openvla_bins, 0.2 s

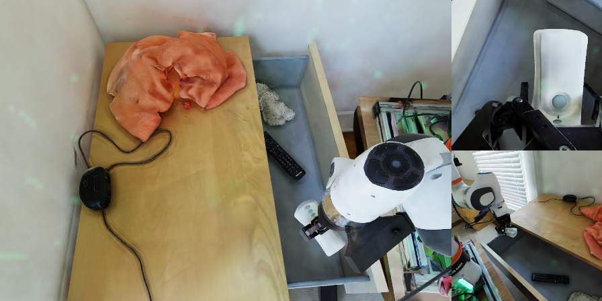R 219 179 678, 0 47 88, -85 47 -24, 55. Camera 695, 0 -45 -89

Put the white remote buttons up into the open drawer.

129 139 150 128 139 150 46
